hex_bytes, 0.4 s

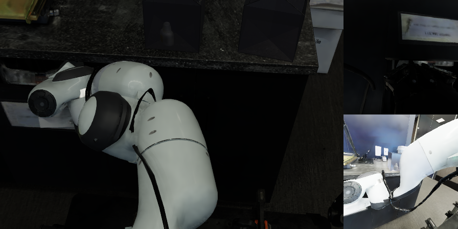R -331 1036 985, -3 63 78, -100 0 -5, 0. Camera 1245, -1 77 64, 100 1 0

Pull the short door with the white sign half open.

80A802807800800800FFF
